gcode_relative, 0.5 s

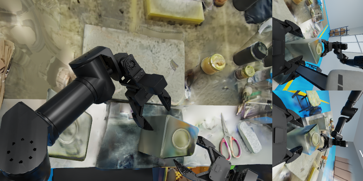R 251 -153 202, 56 72 -41, 79 -61 0, 83. L 346 -95 204, -65 -62 -44, -69 73 0, 84. Camera 321 201 894, 18 -29 -94, -7 -96 29

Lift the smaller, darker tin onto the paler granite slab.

T1 G91 G1 X-0.2 Y-0.2 Z0.5 A0.0 B0.0 C0.0 S44.6
T2 G91 G1 X0.0 Y0.4 Z-0.2 A0.1 B0.0 C-0.1 S44.9
